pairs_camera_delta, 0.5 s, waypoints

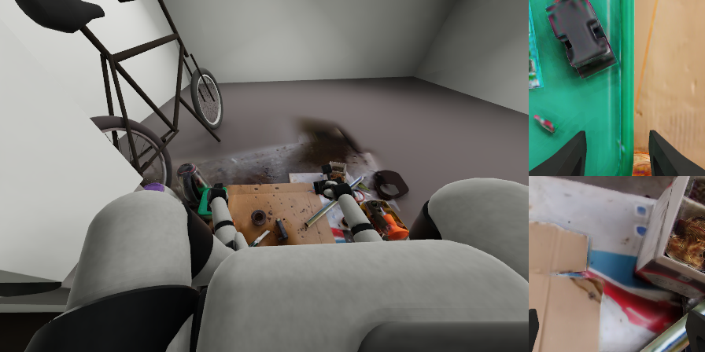R 334 47 814, 14 -6 99, 97 -20 -15, 89. L -235 173 824, -1 36 93, 100 -6 4, 38. Base. Camera 784, -3 -70 -71

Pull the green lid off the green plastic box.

R: position x=+0 y=+0 z=+0 | L: position x=+2 y=-3 z=+3 rotation rx=+0.4 ry=+0.3 rz=-0.3 grip=-28 | base forward=+0 left=+0 turn_left=+0.0
